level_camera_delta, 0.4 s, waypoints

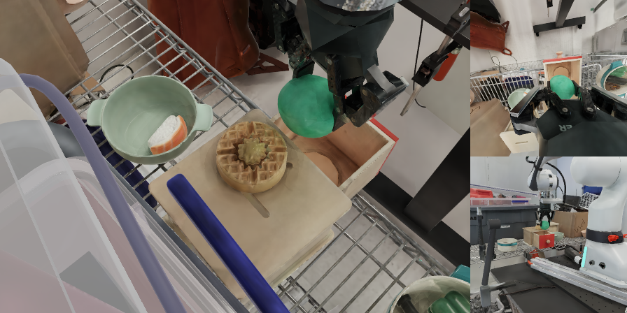R 82 417 272, 0 100 0, 60 0 -80, 54. Camera 569, -1 89 45, 100 1 0

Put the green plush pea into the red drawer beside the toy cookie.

R518489499500490501460
